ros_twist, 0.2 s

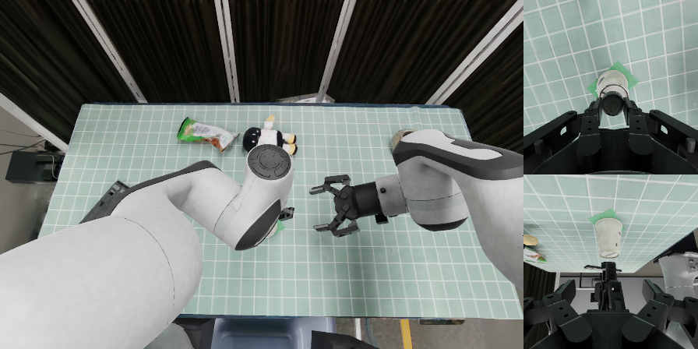R 379 -86 169, -15 86 -49, -99 -17 0, 85. L 360 33 125, 0 0 -100, -10 -99 0, 28. Camera 167 24 852, 39 4 -92, 12 -99 0

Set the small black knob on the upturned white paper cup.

right_twist: {linear: {x: 0.000, y: 0.000, z: 0.000}, angular: {x: 0.00, y: 0.00, z: 0.00}}
right_gripper: {position: 0.085}
left_twist: {linear: {x: -0.003, y: 0.000, z: -0.025}, angular: {x: 0.00, y: 0.00, z: 0.00}}
left_gripper: {position: 0.018}
